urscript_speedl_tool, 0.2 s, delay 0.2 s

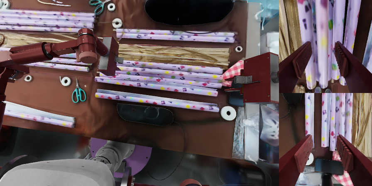R 347 596 118, -35 94 4, 12 0 99, 37. L -151 723 257, 18 98 -2, -11 0 -99, 36. Base. Camera 820, -5 99 14, 100 5 0

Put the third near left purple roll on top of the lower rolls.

speedl(in_tool([0.000, 0.000, 0.000, 0.01, -0.01, 0.00]), a=5) # right
rq_move(151) # right
speedl(in_tool([-0.140, -0.077, -0.030, -0.06, 0.03, 0.03]), a=5) # left
rq_move(153) # left
set_base([0.000, 0.000, 0.00])
